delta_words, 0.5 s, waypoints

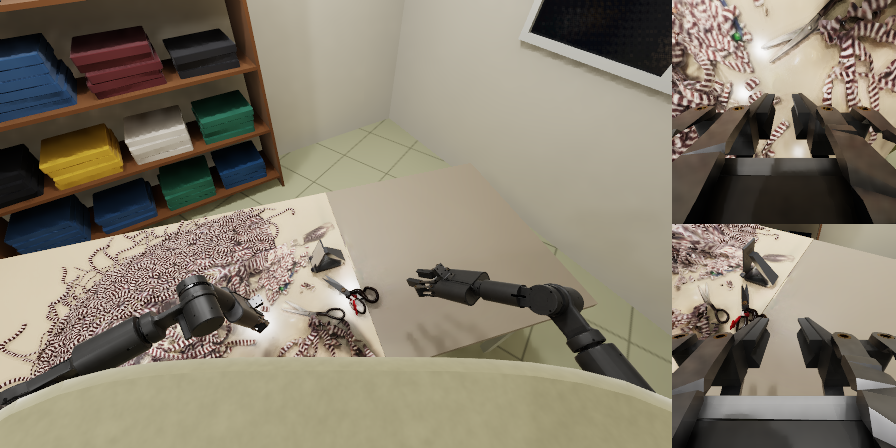R 226 767 424, -48 70 53, 74 1 67, 31. L -235 841 330, 16 97 19, 67 4 -74, 19. Base. Camera 943, -1 77 64, 100 2 0

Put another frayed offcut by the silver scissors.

R right 0 tipaway 0 open 1 L left 110 down 44 near 114 tipnear 9 cw 18 tipleft 10 open 1 B500500502
